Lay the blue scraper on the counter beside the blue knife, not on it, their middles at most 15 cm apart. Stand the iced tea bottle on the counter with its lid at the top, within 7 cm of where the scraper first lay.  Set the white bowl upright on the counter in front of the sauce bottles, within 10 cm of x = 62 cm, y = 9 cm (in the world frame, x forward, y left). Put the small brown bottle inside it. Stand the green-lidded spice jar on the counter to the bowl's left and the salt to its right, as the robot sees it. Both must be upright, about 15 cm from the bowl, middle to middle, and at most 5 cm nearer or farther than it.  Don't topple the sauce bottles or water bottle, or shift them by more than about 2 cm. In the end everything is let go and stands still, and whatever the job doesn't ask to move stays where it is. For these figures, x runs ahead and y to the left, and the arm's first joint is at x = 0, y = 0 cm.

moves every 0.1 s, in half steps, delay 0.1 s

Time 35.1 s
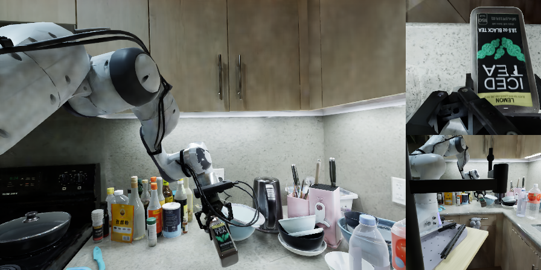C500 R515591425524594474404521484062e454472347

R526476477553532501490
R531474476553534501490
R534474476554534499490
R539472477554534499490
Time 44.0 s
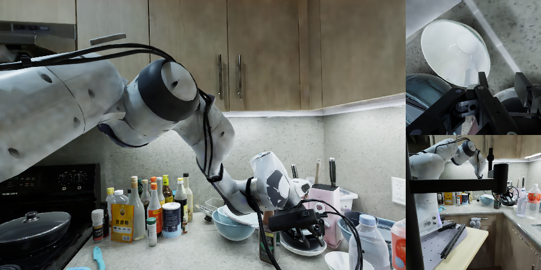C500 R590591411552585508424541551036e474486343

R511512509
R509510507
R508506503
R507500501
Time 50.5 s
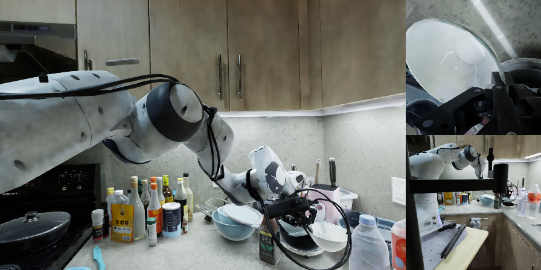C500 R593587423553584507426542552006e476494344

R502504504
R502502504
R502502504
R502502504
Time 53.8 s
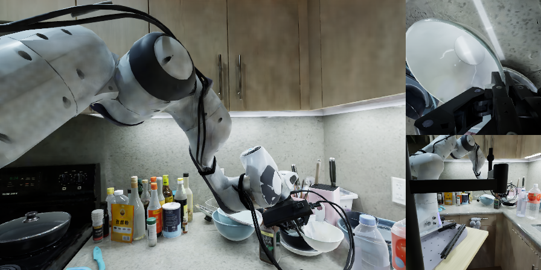C500 R580584415552582522416544532006e473475338

R394484437495472506495
R389480440496470505495
R379482440498468503495
R398484445498474503495
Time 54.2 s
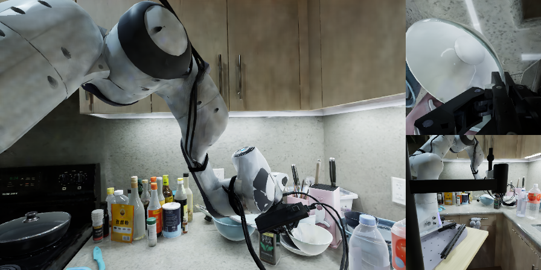C500 R569584411548583529412544520006e471467333

R394484447498474503495
R390482451498472503495
R382482452496470502495
R401482455496476502495
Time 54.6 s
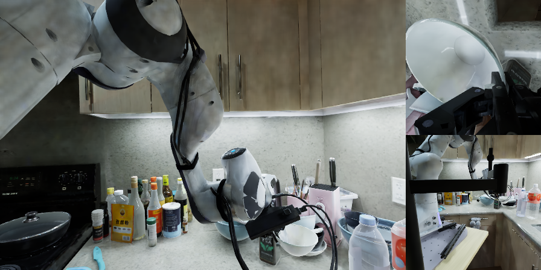C500 R558584408544583534410543510006e470461329

R400484459496478502495
R395484462496476502495
R385486465497474500495
R405486465497480500495
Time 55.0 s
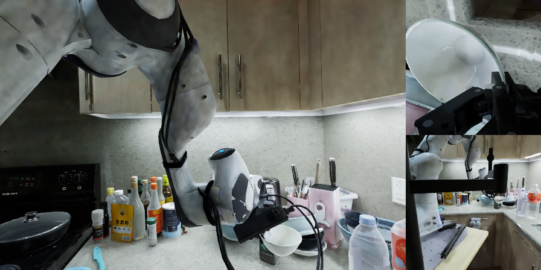C500 R544584407539583539410543498006e468456326

R404486467497480500495
R400486472497480500495
R388486477496476499495
R406486477496482499495
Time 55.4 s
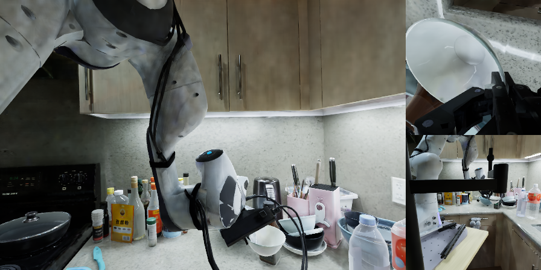C500 R532584407534583543410542489006e465454324

R405486478496482499495
R402486481496482499495
R396488484497482498495
R414488480498486499495
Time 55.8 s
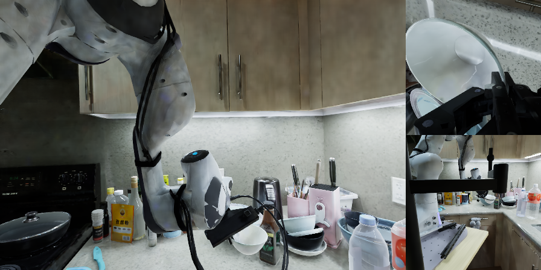C500 R519585409529584546412542480006e461452325

R415490481498486499495
R417492483497488498495
R409494486497486498495
R426492484497490498495
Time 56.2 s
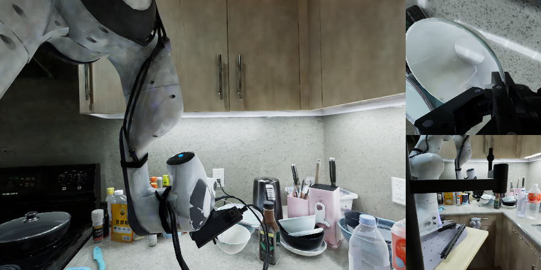C500 R508586411526584548413542474006e458451326

R425494489497492498495
R425496492498494496495
R418498497498492496495
R432498492498494496495
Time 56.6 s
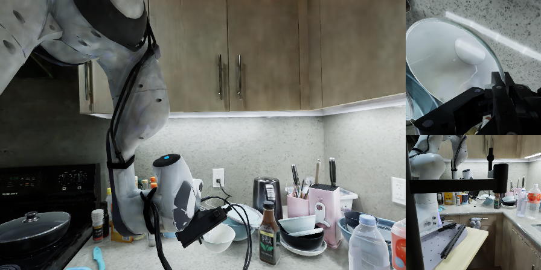C500 R495587415522584550415542468006e452451329

R434502496
R437508499498498496495
R430514508498496496495
R445514502
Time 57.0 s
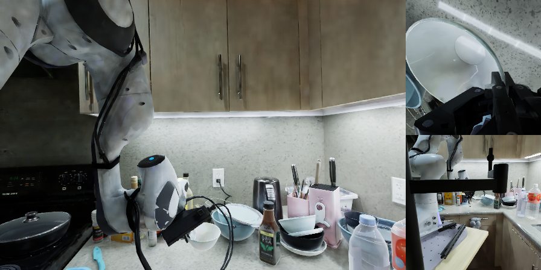C500 R483588420520584550416541465006e445451332

R447516506
R450518514499498494495
R443520524
R457516519
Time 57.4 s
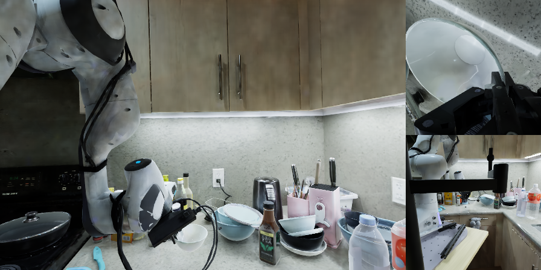C500 R473591423519584550416541463006e440453335

R455520521
R457522522499500494495
R457524525
R464520520
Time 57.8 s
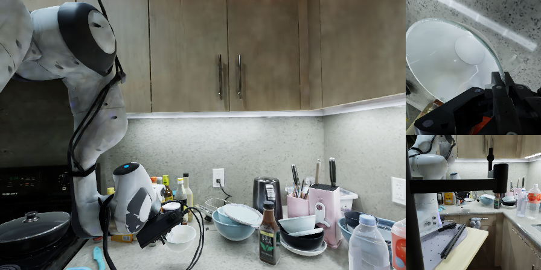C500 R462594429518584551417541462006e433456340

R481528511499500494495
R497534500
R509536495498504496495
R513532493498504496495
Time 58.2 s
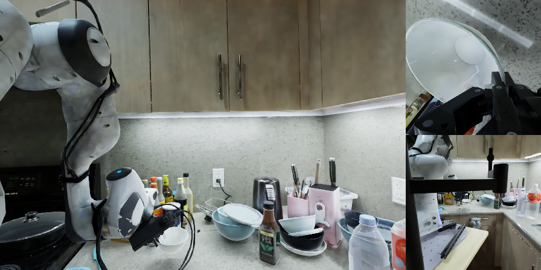C500 R456598432517584551418541460006e428460343

R509526495501504496495
R509516495501506496495
R508514493502506497495
R507512491
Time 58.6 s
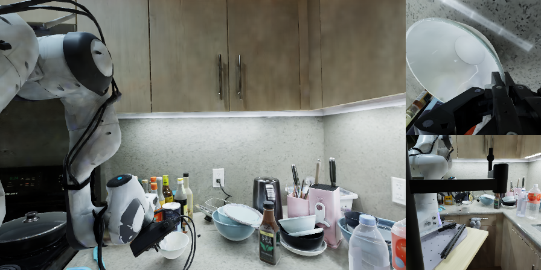C500 R456604433518585550419541459006e428464346

R510514490
R512514489
R510510487
R510504487
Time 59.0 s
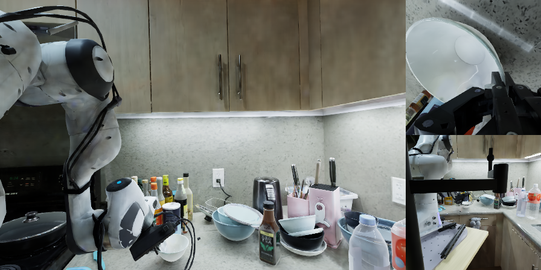C500 R456606433518584551419542459006e428466348

R510498487
R510496487
R510494487
R507494488498504499521
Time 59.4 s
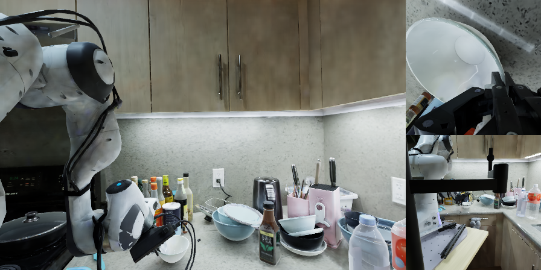C500 R456607433518584551419542460006e428467349

R504496488498502499521
R503496487498500499520
R503498487498500499510
R503500487
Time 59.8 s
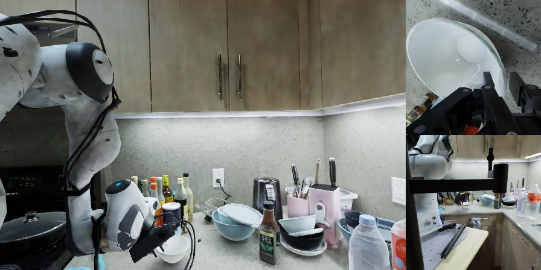C500 R457606433520584551418542462026e427467349

R502498491
R499496494
R500496497
R498496499
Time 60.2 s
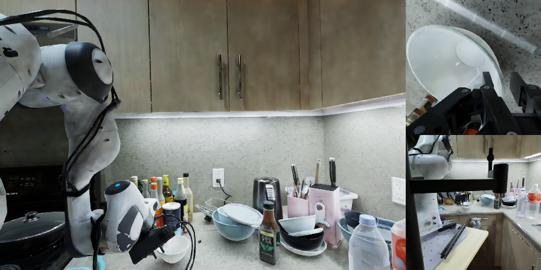C500 R457607432520584551418543462026e427467348

hold
hold
hold
hold
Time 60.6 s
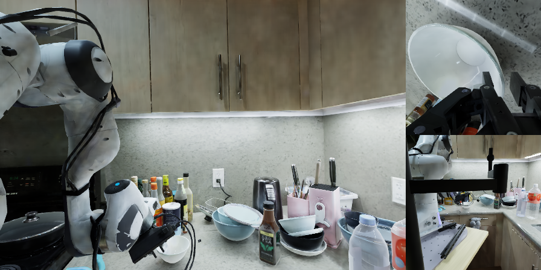C500 R457606431520584551418543462026e427466348

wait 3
R494482488
R491462475
R480430471495502503500
R471402469491506508500
R464402497482514519500
R457408525478520528500
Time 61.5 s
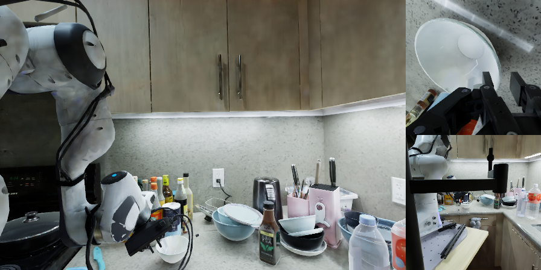C500 R455600429520585550417542462026e425461344

R462426554478528534540
R465442577483534535540
R481470566490528525540
R485488577496532525533
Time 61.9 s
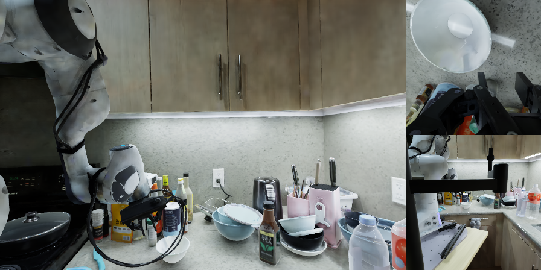C500 R448586434511592537408524467042e426450333

R488500580499534524524
R490506574500530523516
R493506576507528521507
R495508570509526517500
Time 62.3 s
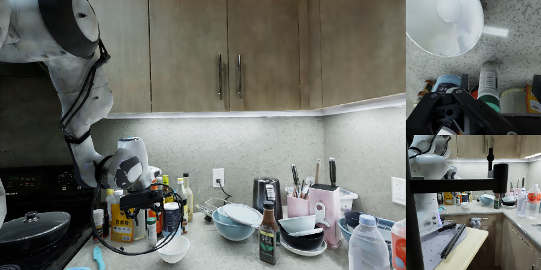C500 R445582442505593535403513479072e428451334

R496510566510524516500
R496510560510522516500
R499510553508518512500
R501510550510516510500
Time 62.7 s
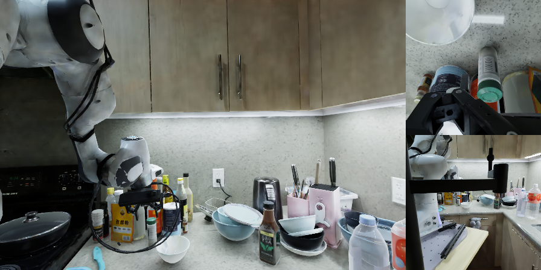C500 R443581448501592538401507487072e429452336

R504510547509516507500
R504510547511516509500
R505510545511516509500
R505510545511514509500
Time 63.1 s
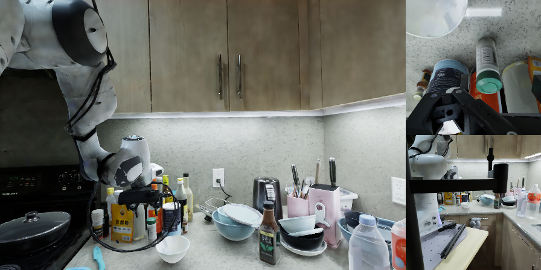C500 R442580451500591540400504491072e430453337

R507512539509514507500
R508514535508512503500
R509514530506510502500
R509516527506508502500
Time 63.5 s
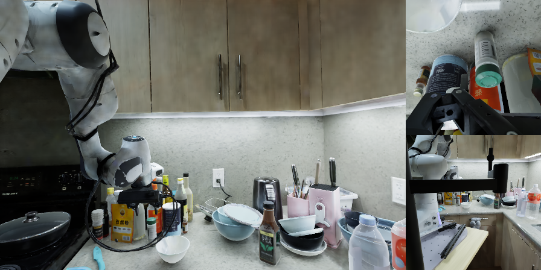C500 R441579453499590543400501494072e431454337

R509516527506508502500
R510516526503508502500
R510516523503508502500
R508512516
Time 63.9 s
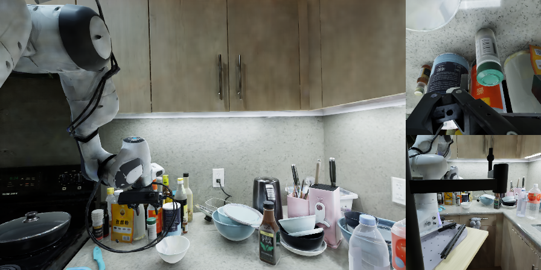C500 R441580455499590544400501496072e431455338

R504506511
hold
R500496500
R498494496
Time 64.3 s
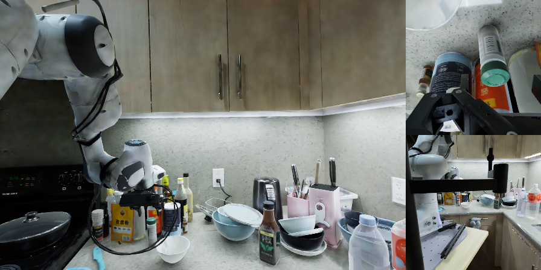C500 R442582457499589545400500498072e431457340

R498496496
R499496494
R499496494
R499496494
R499496494
R499496494
R499496494
R499496494
R499496494
R501498493
R499500492
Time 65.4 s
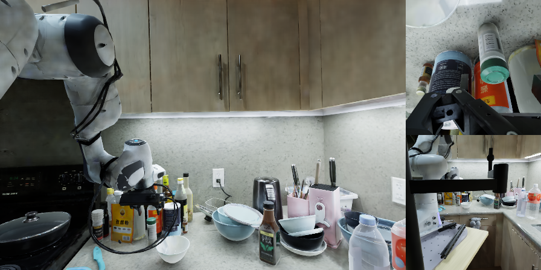C500 R442581458499589546400500498072e431457340

R499502492
R499502494
hold
hold
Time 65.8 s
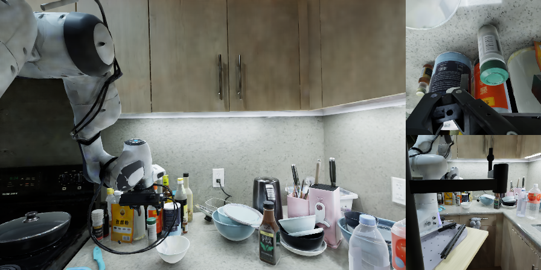C500 R442581457499589545400500498072e431456340

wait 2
R500520516
R499540530
R499562543
R499582556
R499590563
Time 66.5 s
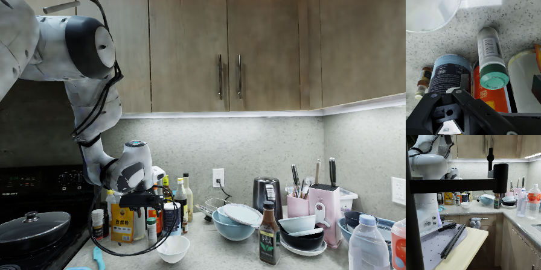C500 R442584457499590544400500498072e432458342

R499590566
R500578558
R501566550
R502544542
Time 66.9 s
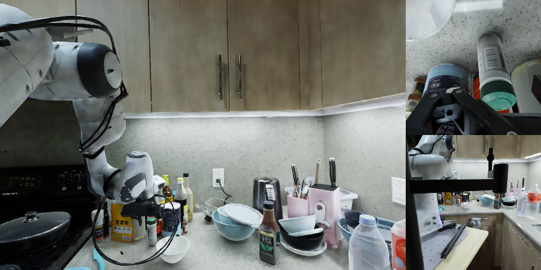C500 R441595461499590543400500497072e432466348

R503530535506500499500
R504518531506500499500
R503514528
R503514525
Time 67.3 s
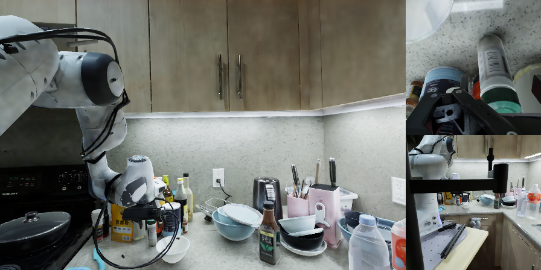C500 R441597463499590543400500497072e432469350

R503514525
R504516521506500499460
R503514515503500500460
R501508508503500500460
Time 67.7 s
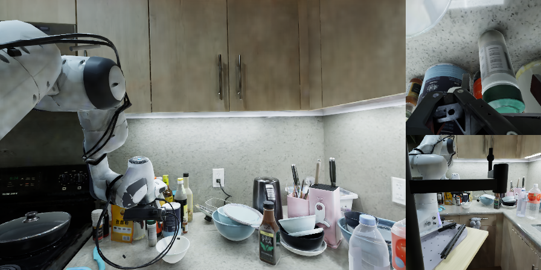C500 R442599465499590544400500498064e432471351

R499502504500500500460
R499496502500500500460
R498494499500500500460
R498494496500500500460
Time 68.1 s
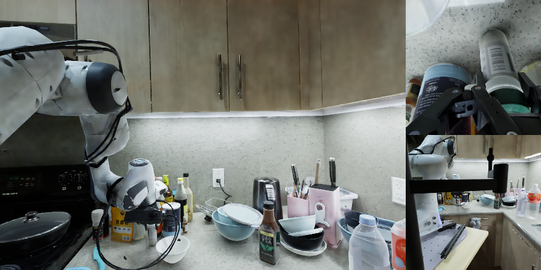C500 R442600466499589545400500498041e433473352

R498496496500500500460
R498496496
R498496496
R498496496
R499496494
R494476482
R488458470
R483442454
R479434440
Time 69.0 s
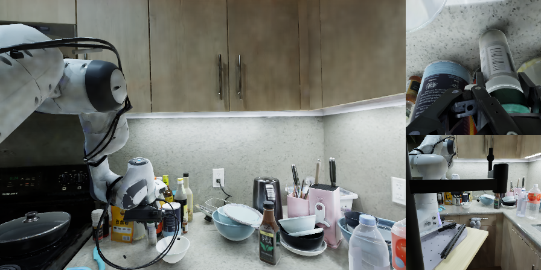C500 R441599466499589546400500498041e433472351

R482448445
R488466454
R493484467
R499494476
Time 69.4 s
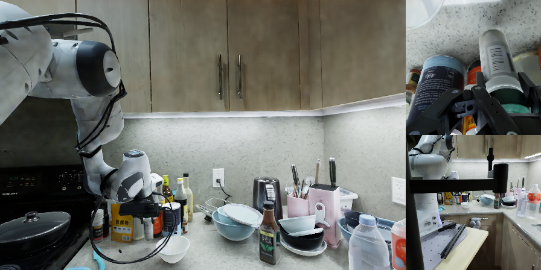C500 R439591462499589546400501496041e431465347

R500498484
R501498493
hold
R502498504
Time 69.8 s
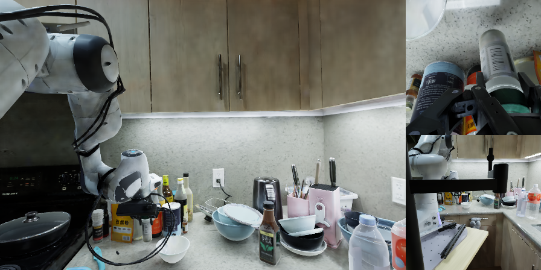C500 R438591458499589545400500498041e431463345

R503498505
R502500504
R502500504
R499500504
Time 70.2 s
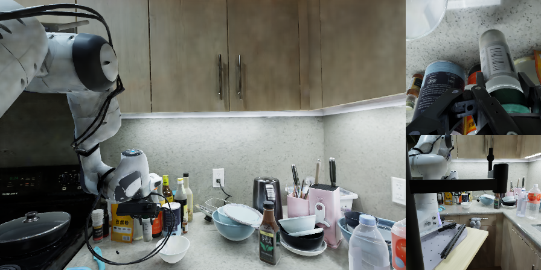C500 R439590459499589545400500498041e431462345

R499500504
R499500504
R499500504
R501500506
R501500506
R500500503
R500502503
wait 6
R486506479502500501490
R475508460505500504490
R472510455505500504490
R474516452506498502490
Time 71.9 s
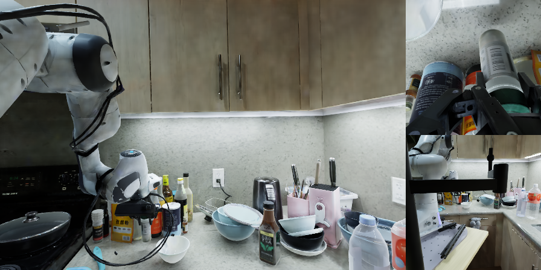C500 R437591458499589546400499499041e431462345

R484518456507498501490
R488516460507498501490
R492516465507496501490
R494516472506496499490
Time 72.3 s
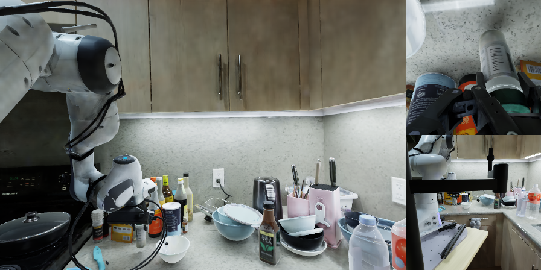C500 R434594453498588548400498499041e433462345

R498512480504496498490
R500512487504496498490
R500512490504494498490
R501516493504494498490
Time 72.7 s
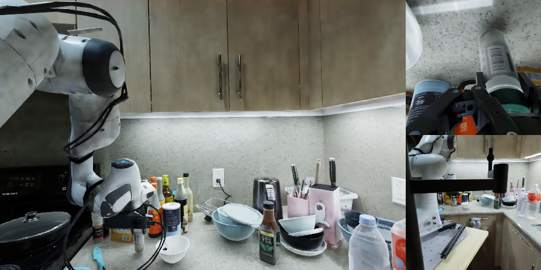C500 R433596451497587549400497500041e435463345

R503518492502494497490
R502512494502494497490
R500506497504494495490
R500500500505494497490
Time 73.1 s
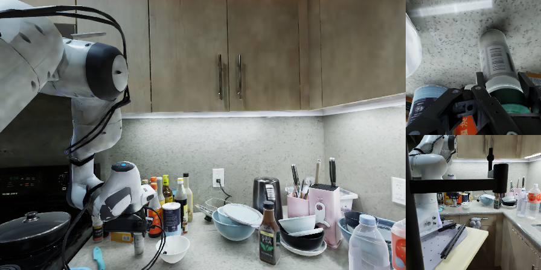C500 R433599450497587548400496500041e436464346

R500498500505494497490
R498500499504494498526
R500500497502494497526
R502500497502496497526
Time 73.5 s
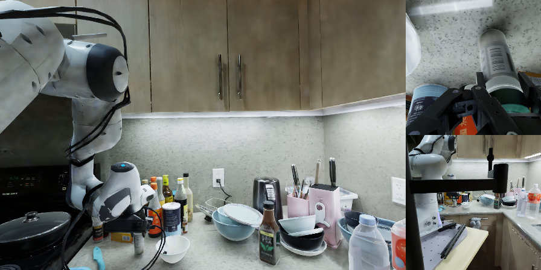C500 R433599450497587549400497499044e436465346

R501500496501496498519
R499502494501498498510
R499502494
R501502496
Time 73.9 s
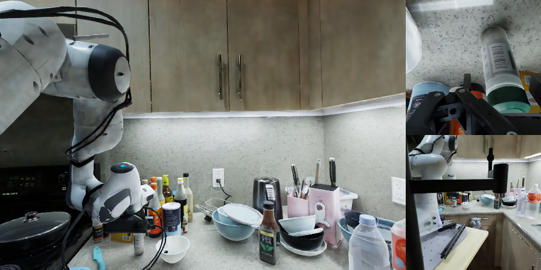C500 R433598450497586550400498498067e437465346

hold
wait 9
R500478487
R501454476
R503418454
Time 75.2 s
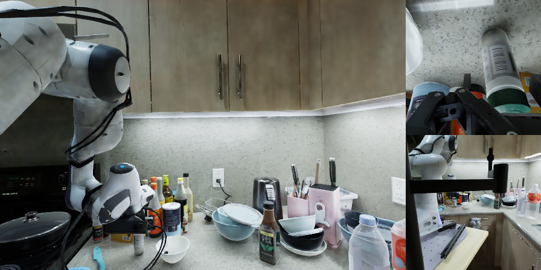C500 R433598449497586550400498498067e437464346

R504384434497500500500
R514372453484490500500
R524374476472480500500
R541396507467472497522
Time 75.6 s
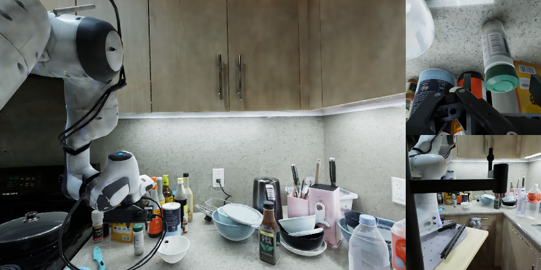C500 R433588446497586551400499496067e436456340

R552418534470466496522
R546448542475470496519
R552480554484470498510
R560500560492468501500
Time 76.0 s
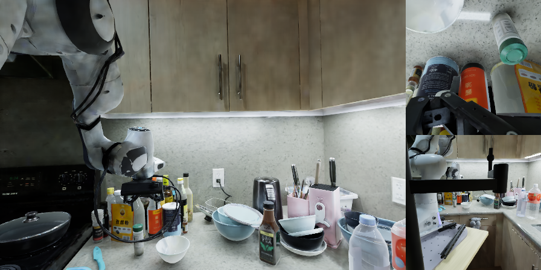C500 R440574448493593537402499482087e436449332

R569514567496466502500
R555518559498474503500
R553522565502474507500
R549524570508472509500
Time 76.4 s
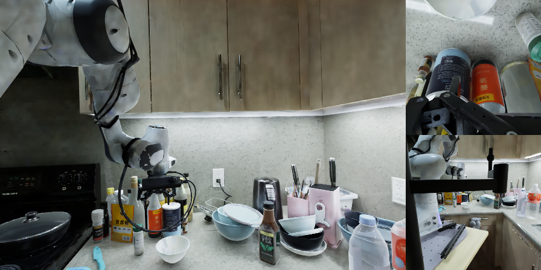C500 R450573454490594533405501469088e441453335

R553524575513468513500
R555528579521468519500
R550530578524470521500
R538526571524474521500
